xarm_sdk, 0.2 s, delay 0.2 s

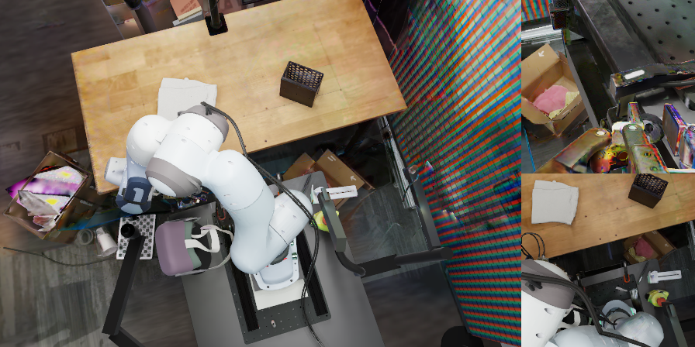R 217 183 24, -33 -72 -61, -92 39 3, 23. Camera -120 58 1422, 25 -6 -97, -26 -97 0
arm.set_servo_cartesian([217.3, 183.1, 24.4, 177.2, -52.2, -110.9])
arm.set_gripper_position(226)

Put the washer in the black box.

arm.set_servo_cartesian([247.6, 130.9, 85.0, 175.4, -46.2, -123.1])
arm.set_gripper_position(0)
